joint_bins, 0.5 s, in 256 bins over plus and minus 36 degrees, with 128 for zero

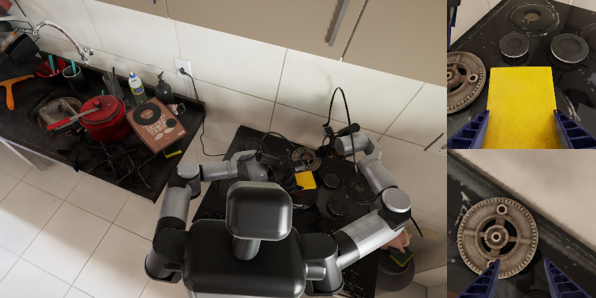R joints -69 -78 57 -77 -92 61 -89, 528 -375 76, 45 13 -88, 28 -96 0, 52. L joints -84 19 -70 -78 78 35 95, 386 -265 76, 13 -80 -59, -99 -16 0, 72. Camera -165 38 1162, 54 4 -84, 5 -100 -1

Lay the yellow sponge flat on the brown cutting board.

128 128 128 128 128 128 128 127 148 145 166 109 88 162 96 168
